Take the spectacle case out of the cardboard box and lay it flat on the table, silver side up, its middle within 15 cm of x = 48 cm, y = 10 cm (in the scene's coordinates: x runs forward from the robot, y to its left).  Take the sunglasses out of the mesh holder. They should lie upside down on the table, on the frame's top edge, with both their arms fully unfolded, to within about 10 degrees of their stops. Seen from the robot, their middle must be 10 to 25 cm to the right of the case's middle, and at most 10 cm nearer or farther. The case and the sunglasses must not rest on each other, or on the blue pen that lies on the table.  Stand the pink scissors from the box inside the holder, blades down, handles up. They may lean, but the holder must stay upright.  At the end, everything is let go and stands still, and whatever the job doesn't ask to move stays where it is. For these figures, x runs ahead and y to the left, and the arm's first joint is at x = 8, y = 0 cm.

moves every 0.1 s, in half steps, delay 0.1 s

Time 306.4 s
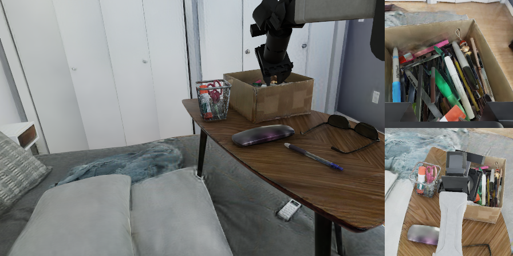C523 R559554445509570571599486501028

R511506504
R511506504
R507506502
R503506500
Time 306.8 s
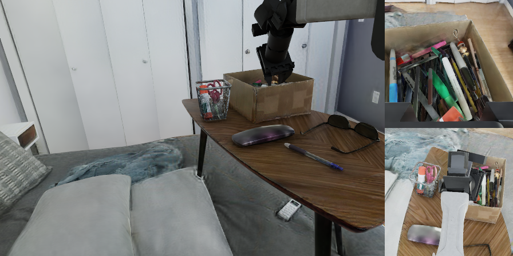C523 R561554445510570571599486500028

R499504498
hold
hold
hold
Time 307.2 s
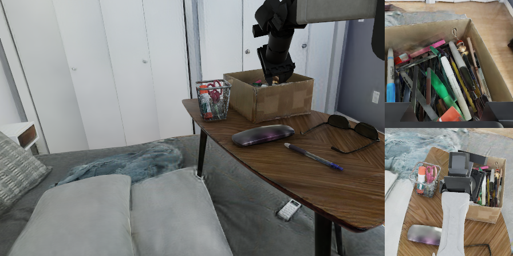C523 R561554445510570570599486500028

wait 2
R499502498
R499506498
R499506498
R499504498
